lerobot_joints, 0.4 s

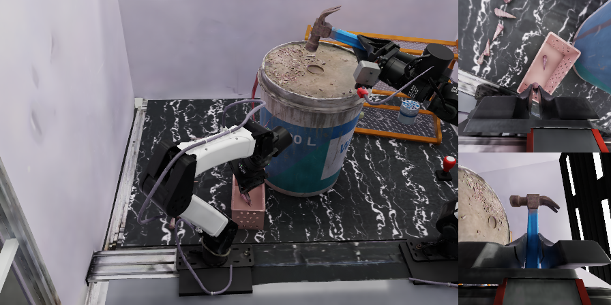R joints 58 58 66 4 8 -86, 233 -43 491, 64 74 21, -7 -21 97, 25. L joints -50 57 44 -66 -32 -72, 152 222 115, 52 23 -82, 43 -90 2, 14. Camera -738 297 997, 76 -3 -65, -4 -100 0
{"right_j1.pos": 57.6, "right_j2.pos": 57.9, "right_j3.pos": 66.2, "right_j4.pos": 4.0, "right_j5.pos": 8.0, "right_j6.pos": -86.3, "right_grip.pos": 27, "left_j1.pos": -49.6, "left_j2.pos": 57.1, "left_j3.pos": 44.3, "left_j4.pos": -66.5, "left_j5.pos": -32.4, "left_j6.pos": -71.8, "left_grip.pos": 15}

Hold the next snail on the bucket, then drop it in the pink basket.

{"right_j1.pos": 57.6, "right_j2.pos": 57.9, "right_j3.pos": 66.2, "right_j4.pos": 4.0, "right_j5.pos": 8.0, "right_j6.pos": -86.3, "right_grip.pos": 0, "left_j1.pos": -49.8, "left_j2.pos": 56.0, "left_j3.pos": 44.4, "left_j4.pos": -61.0, "left_j5.pos": -36.9, "left_j6.pos": -74.7, "left_grip.pos": 0}
